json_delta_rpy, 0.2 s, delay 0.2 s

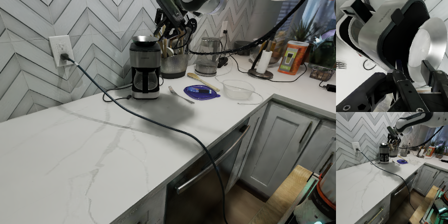R 777 91 308, 62 17 -77, 74 20 64, 29. Camera 59 606 464, 65 -54 -53, -61 -79 5

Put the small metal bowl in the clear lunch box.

{"arm": {"position": {"x": 0.5, "y": 0.1, "z": -1.4}, "grip": 0.34}}
